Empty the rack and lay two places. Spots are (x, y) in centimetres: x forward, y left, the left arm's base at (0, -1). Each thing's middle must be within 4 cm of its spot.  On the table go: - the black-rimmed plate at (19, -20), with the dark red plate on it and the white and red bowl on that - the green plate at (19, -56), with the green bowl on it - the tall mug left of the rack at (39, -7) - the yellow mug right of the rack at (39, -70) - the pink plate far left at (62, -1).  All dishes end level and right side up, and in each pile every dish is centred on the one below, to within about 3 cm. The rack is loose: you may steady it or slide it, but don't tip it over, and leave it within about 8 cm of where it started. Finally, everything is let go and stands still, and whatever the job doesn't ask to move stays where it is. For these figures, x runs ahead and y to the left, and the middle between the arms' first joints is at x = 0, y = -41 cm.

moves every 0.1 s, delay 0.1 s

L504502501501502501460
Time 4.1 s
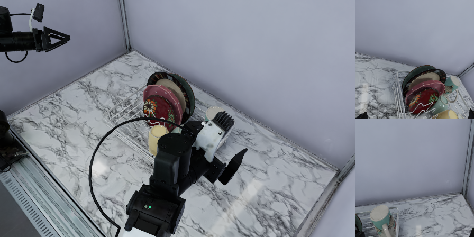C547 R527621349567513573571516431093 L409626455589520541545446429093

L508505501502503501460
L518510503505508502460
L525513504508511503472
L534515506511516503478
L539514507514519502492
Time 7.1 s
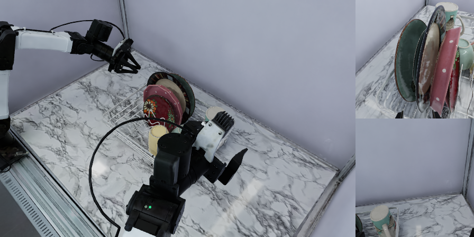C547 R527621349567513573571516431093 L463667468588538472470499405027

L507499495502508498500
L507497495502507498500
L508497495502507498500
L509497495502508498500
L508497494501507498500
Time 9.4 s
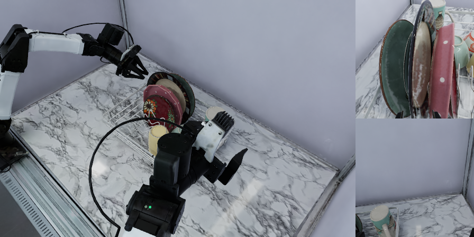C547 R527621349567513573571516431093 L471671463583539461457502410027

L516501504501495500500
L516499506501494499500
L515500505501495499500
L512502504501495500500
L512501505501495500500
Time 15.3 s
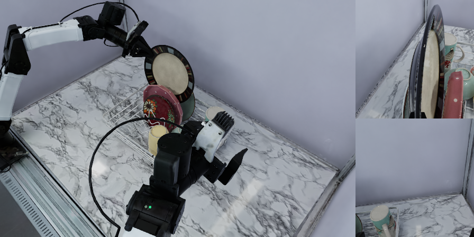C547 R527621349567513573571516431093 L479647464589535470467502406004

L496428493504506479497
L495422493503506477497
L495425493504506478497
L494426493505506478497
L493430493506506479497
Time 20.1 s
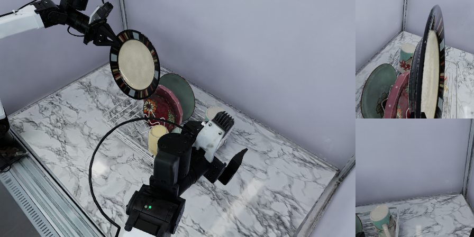C547 R527621349567513573571516431093 L452627450586531460464483409004

L453516469486509512497
L460513473487508510497
L461514473486509510497
L460517471485509510497
L454522469483510512497
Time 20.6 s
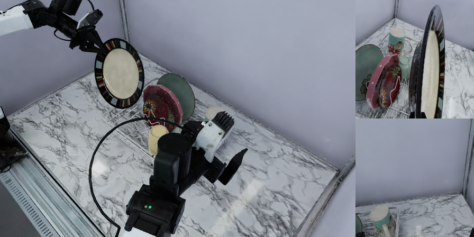C547 R527621349567513573571516431093 L441632445582537456464473411004

L461517472484509510497
L461516471483510509497
L460518470482510509497
L455523467479510511497
L462517469480509509497
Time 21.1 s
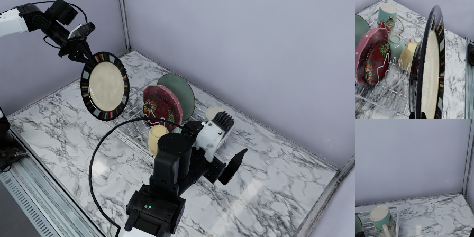C547 R527621349567513573571516431093 L430642442576544452465464413004

L463516469479508509497
L463516469478508509497
L458521468476507511497
L465514470476506509497
L466515470475505510497
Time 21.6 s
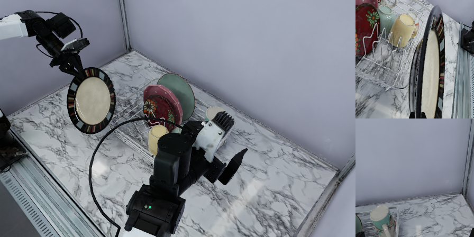C547 R527621349567513573571516431093 L419654439568550446467455417004

L466515471474504510497
L463522472472503513497
L468516473473502512497
L471518475472501514497
L472523477471500516497
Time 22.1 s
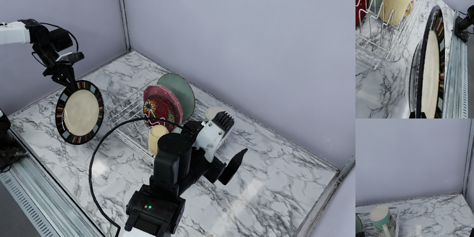C547 R527621349567513573571516431093 L410664437562552441467448421004

L469532478468499519497
L473525479470499518497
L474525480470498519497
L476524482469497520497
L474530482466496522497
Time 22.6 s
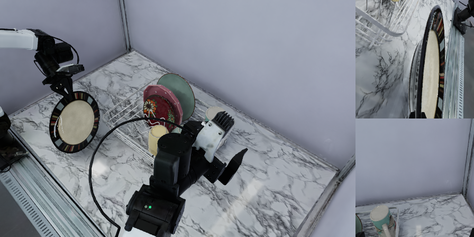C547 R527621349567513573571516431093 L403677437556552436473438426004

L475535485465495524497
L478534487465495524497
L482527488467495522497
L485525489467494521497
L487521488468494520497
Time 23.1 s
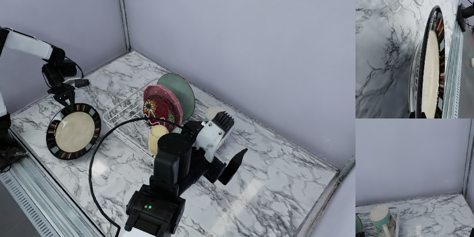C547 R527621349567513573571516431093 L399695440550550430487424437004

L489514487469494518497
L492508485471494516497
L494505486476496514497
L495505486479497512497
L495505487481498511497
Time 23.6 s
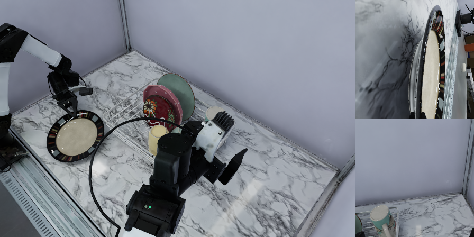C547 R527621349567513573571516431093 L398705442549544425498414448004

L495505488483499510497
L495505488485499509497
L495506488487500508497
L495506488488501507497
L495507489488501506497
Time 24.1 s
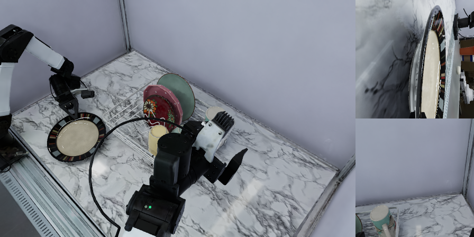C547 R527621349567513573571516431093 L399707441550542424503412453004

L496508489489501506497
L495506489490501506497
L495504489491502505496
L494503490491502505496
L494503490491502505496
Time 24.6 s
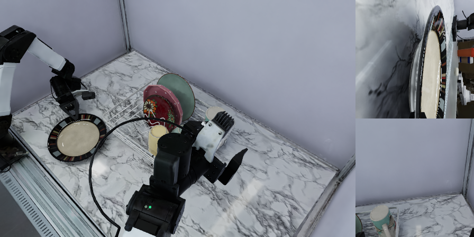C547 R527621349567513573571516431093 L399708441550540423504410456004

L494503490491502505496
L494503489491502505496
L494502490492502505496
L494499491494502504496
L494497492496502503496
L494496493496502503496
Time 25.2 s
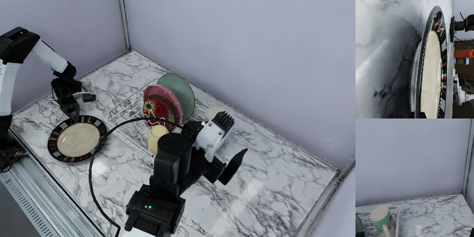C547 R527621349567513573571516431093 L399710441550538422506409460004

L494496493497502503496
L495496494496502504496
L495496494496501504496
L497496495497501503496
L498496497497500503496
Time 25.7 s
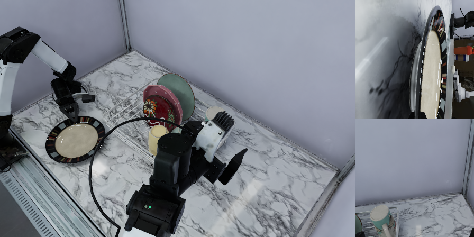C547 R527621349567513573571516431093 L398710440548538421505409460004

L499496497497499502496
L500497498497499502496
L501497499497498501496
L501497499498498501496
L501497500498498501496
L501497500498498501496
L501497499498498501496
L501497500
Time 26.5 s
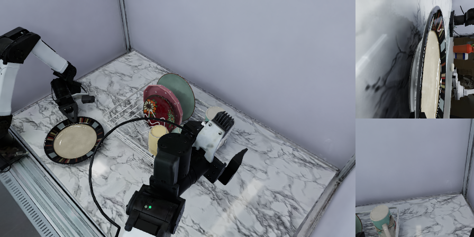C547 R527621349567513573571516431093 L397710439546538420506408460004

L501498500
L501498500
L502498500
L501498500
L501498500
L501498500499499499524
L501498500499499499524
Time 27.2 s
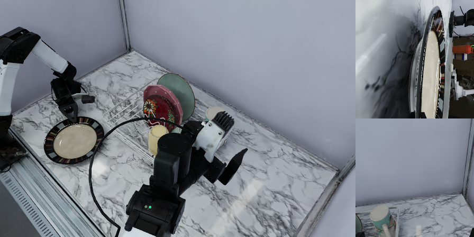C547 R527621349567513573571516431093 L397710439546538420507408461004

L501499500500499499520
hold
L500502501
L500503502
L499502504
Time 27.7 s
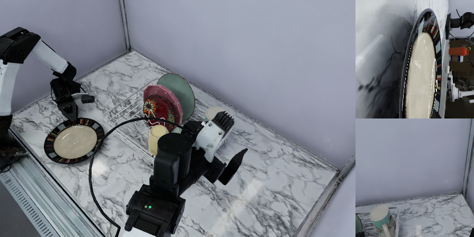C547 R527621349567513573571516431093 L397709438548535420508407464027

L497501507
L494497512
L492494516
L493488520504501498500
L496483521507502497500
L506478515511503496500
L515473511516503494500
L528467510521503490500
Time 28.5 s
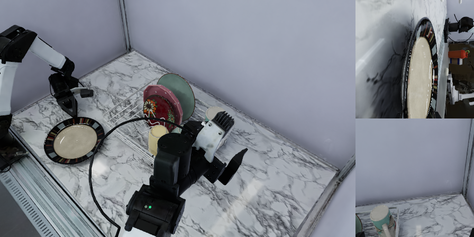C547 R527621349567513573571516431093 L397705443551535421508407463027

L538466509525501488500
L546470510527500486500
L549472514528498485500
L552472518528497484500
L555471521528496484500
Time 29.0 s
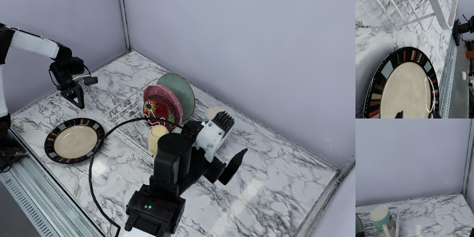C547 R527621349567513573571516431093 L409691442554548431495420440027

L558469522529496483500
L560467524531496482500
L559468525532496482500
L559469527532495482500
L549476527528495485500
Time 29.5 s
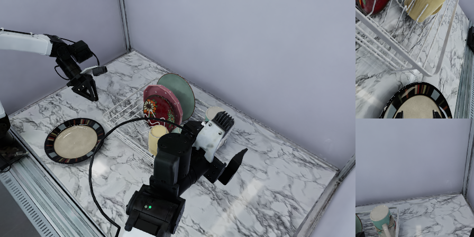C547 R527621349567513573571516431093 L425681442562555443484438423027

L551477527528494484500
L554476527530494483500
L548476526527494484500
L553476525529494482500
L557478527530493481500
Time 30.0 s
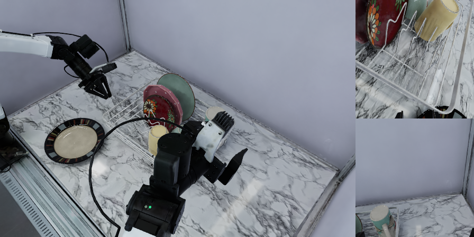C547 R527621349567513573571516431093 L437678443567559455480456413027

L551480526527493482500
L556485524528494482500
L556491526527493483500
L556495526526492484500
L552496523524493485500
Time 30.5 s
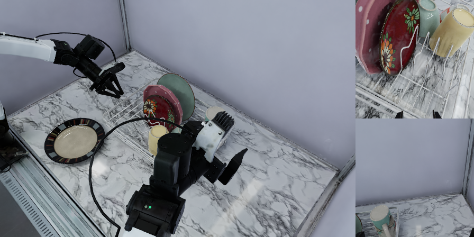C547 R527621349567513573571516431093 L448677444574559467477476406027

L547492524522493485500
L543488525520493485500
L540487524518493485500
L537485523517494486500
L533483521515494486500
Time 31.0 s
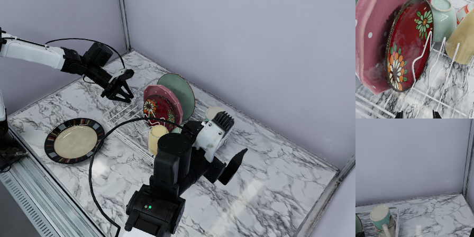C547 R527621349567513573571516431093 L457683444577560477478490403027

L531483520514495487500
L531483519514495487500
L531486518514495487500
L531486518514496487500
L529484518513496488500
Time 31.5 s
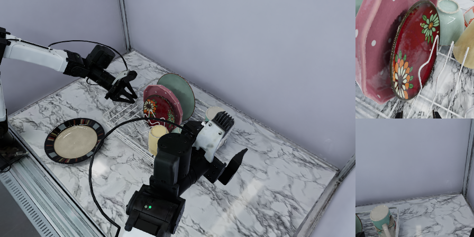C547 R527621349567513573571516431093 L460685445578559480479495402027

L526482518512496488500
L524481518512496488500
L524479518512496488500
L523480517511496489500
L523480517511496489500
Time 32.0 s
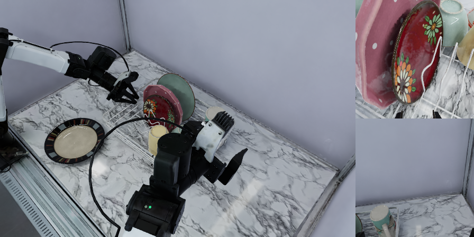C547 R527621349567513573571516431093 L462685445579558482480498402027

L521481515510497489500
L516484512508498491500
L511487508505499493500
L507490505503499495500
L505493502501500496500
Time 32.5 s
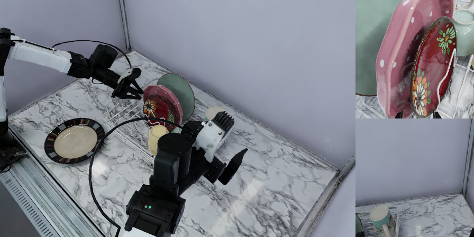C547 R527621349567513573571516431093 L466682449583554489482507402027

L502497500
hold
L499501499
L498502499
L498503499
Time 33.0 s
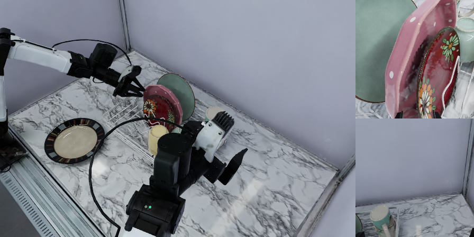C547 R527621349567513573571516431093 L468680450585551490483510402027

L498503498
L498503499
L498503499
L498503499
L498502498
L499502498
L499503499
L498503499
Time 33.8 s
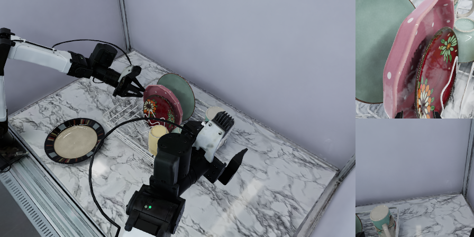C547 R527621349567513573571516431093 L468680449585551489482509402027

L499504500500500501488
L501505500500500501488
L503508501499501502492
L505510501
L509509501
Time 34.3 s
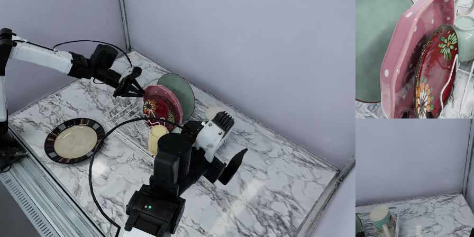C547 R527621349567513573571516431093 L468682449584552488482508402016

L513506500500502500500
L516502500
L516500499
L514499497
L514497497
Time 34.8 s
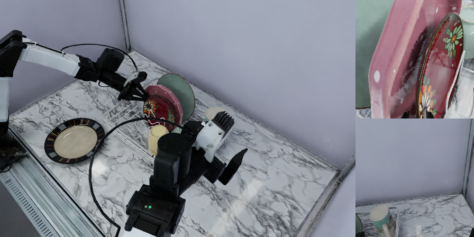C547 R527621349567513573571516431093 L471687449583554486480505402016

L512495498
L512495499502499497500
L512496500502499497500
L513495500502499497500
L512495501502498497500
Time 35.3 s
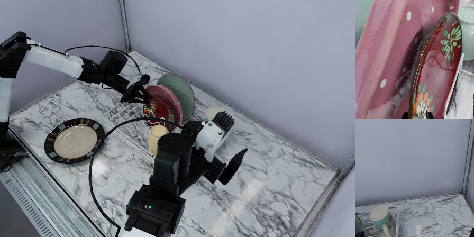C547 R527621349567513573571516431093 L474689448582555485478505403016

L510494502502498497500
L508494502501498497500
L508494502501498498500
L508494501501498497500
L508494502501498497500
L507494502501498498500
L507494502502498498500
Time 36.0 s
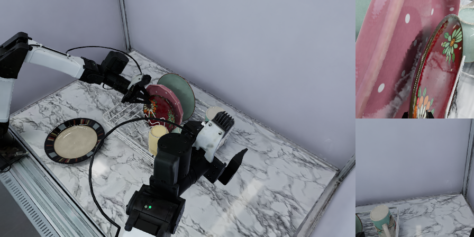C547 R527621349567513573571516431093 L475689447583554485479505402016

L506495502502499498500
L503494503
L501495503
L501495503
L501495503
L501495503
L501495502
L501495501
L501495500
L501495500
L501496500
L501496500
L500496500
L500497500
L500497500
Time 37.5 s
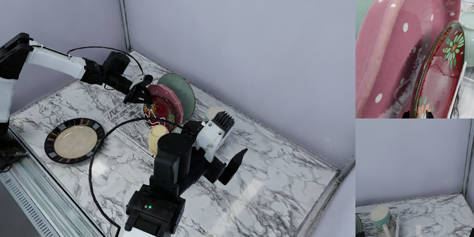C547 R527621349567513573571516431093 L476689447583554486479506402016

L500498500
L500498500
L500498500
L500498500
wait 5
L500498501500500499484
L500498502500500499484
L498501501499500501493
L498502501499500501495
L498503501499500501495
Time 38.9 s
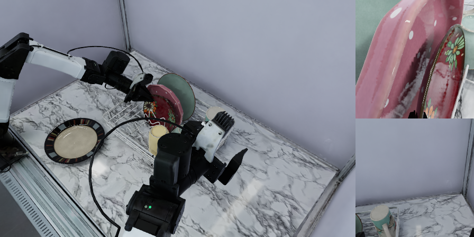C547 R527621349567513573571516431093 L477687448584552487480508402006

L498503501499500501495
L497502500500500500495
L497501499501500499495
L495499498505500496495
L494498496508500493495
L492497494511499491495
L490494494513499490495
L490492492515499489495
L489491492515499489495
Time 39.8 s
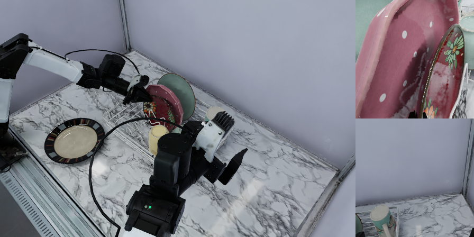C547 R527621349567513573571516431093 L476687447588546491480518404006

L490487493514498490495
L491483494513498490495
L492476496511498492495
L494469498509499492495
L496462499507499493495
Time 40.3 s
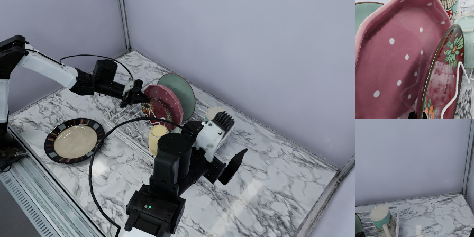C547 R527621349567513573571516431093 L474684445592538497483533407006

L497459499505500495495
L499456500503500497495
L500453502
L499445501
L495441498
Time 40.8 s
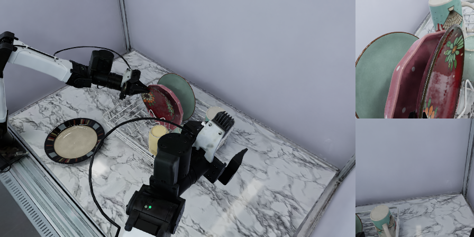C547 R527621349567513573571516431093 L474673445594534499485538409006

L492448494
L490457492
L490476493
L492492495499500503495
L493500497499499503495
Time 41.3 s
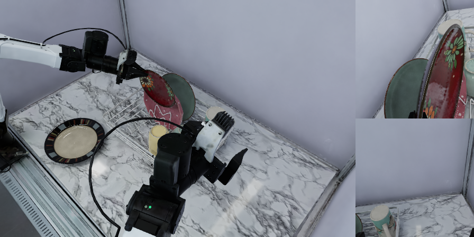C547 R527621349567513573571516431093 L474654445595531499486539409006

L495500497
L495497497
L496497497
L496496497
L497495497
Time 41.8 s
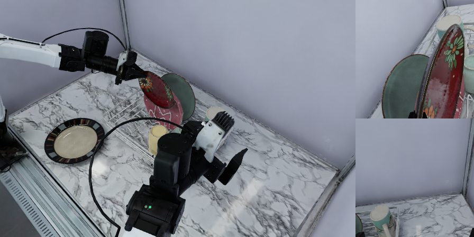C547 R527621349567513573571516431093 L473655445594534500486539409006

L498496498
hold
L499503500
L500505500
L500505500
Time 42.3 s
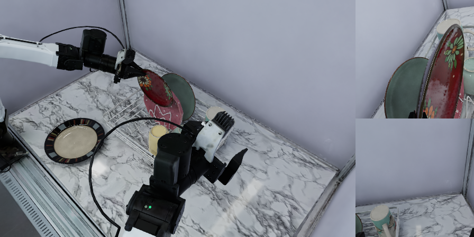C547 R527621349567513573571516431093 L473652444595532500486539409006

L500505500
L500505500
L500505500
L500505500
L500505500
L500504500
L500503500
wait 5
L497499499498500501495
L493497498496501502495
L484493496491501505495
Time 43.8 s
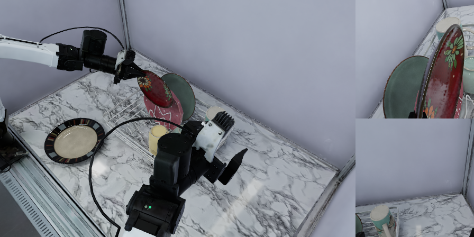C547 R527621349567513573571516431093 L473653444594533500486539409006

L474488493487501507495
L463482488482503508495
L454477487479503509495
L462483491483503507495
L460495491482503510495
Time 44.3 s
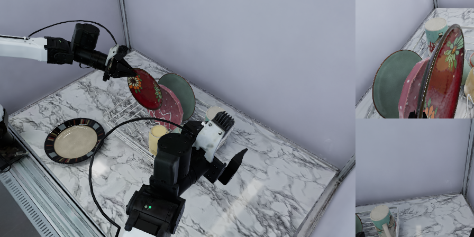C547 R527621349567513573571516431093 L464649441592540494483524404006

L458506488480504513495
L462512489481504513495
L457512488480504514495
L455511486480505513495
L458511485482506512495
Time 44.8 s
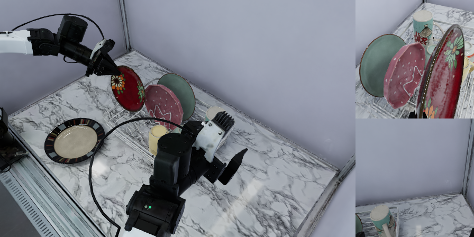C547 R527621349567513573571516431093 L451649439587547485481505402006

L455515484481506513495
L454518483480507513495
L457520483480506513495
L455522482480506514495
L455523481479507514495
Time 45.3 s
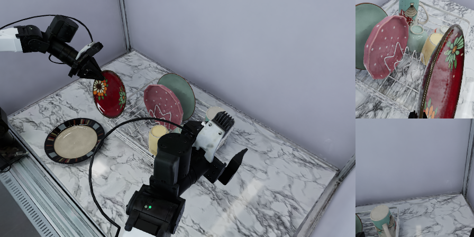C547 R527621349567513573571516431093 L437653437580555475479486403006

L456523481480508514495
L455526481480508514495
L455528479479508515495
L457527478480508514495
L457528479479508514495
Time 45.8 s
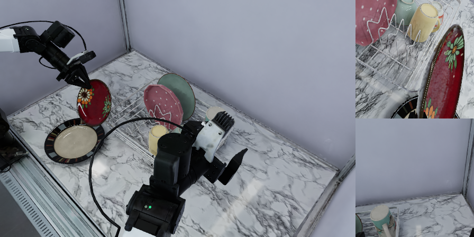C547 R527621349567513573571516431093 L423663436570562465482467407006

L457529479478508514495
L461527479478508513495
L462532479476507515495
L464536479474506516495
L468533480474505515495
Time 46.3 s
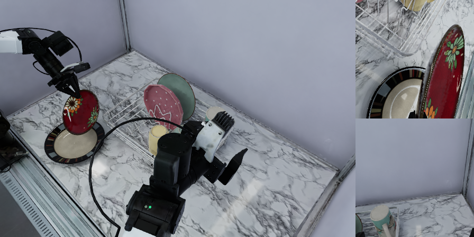C547 R527621349567513573571516431093 L412674435559567455485454412006

L470534482473503516495
L473533483473503516495
L476527483474502514495
L478530484473500516495
L480531485473499517495
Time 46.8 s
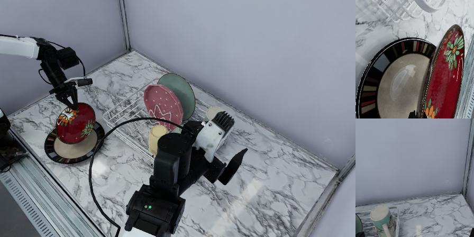C547 R527621349567513573571516431093 L405689435546569444493440420006

L484523485475498515495
L485524486476498515495
L487520487478498513495
L488518488480498512495
L490517489482497510495
